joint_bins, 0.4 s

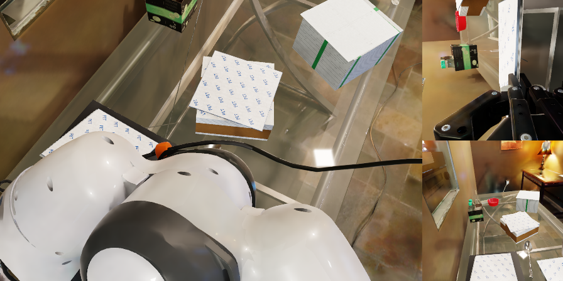R joints 29 61 48 -101 -102 71 60, 429 440 77, 81 -49 -32, -28 16 -95, 6. Camera 151 201 801, 45 -6 -89, -3 -100 6

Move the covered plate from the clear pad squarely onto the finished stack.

128 126 128 128 130 128 126 0
